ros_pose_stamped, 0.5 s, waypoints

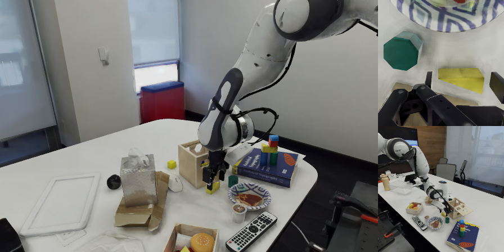R 613 -166 34, 5 -1 -100, 2 100 -1, 75. Camera 154 534 599, 60 -71 -36, -77 -64 -2
pose: {position: {x: 0.6131, y: -0.1656, z: 0.0340}, orientation: {x: 0.012, y: 1.000, z: -0.004, w: 0.023}}
gripper: {position: 0.0748}

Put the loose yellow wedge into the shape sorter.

pose: {position: {x: 0.6170, y: -0.1655, z: 0.0237}, orientation: {x: 0.014, y: 0.999, z: -0.002, w: 0.030}}
gripper: {position: 0.0749}
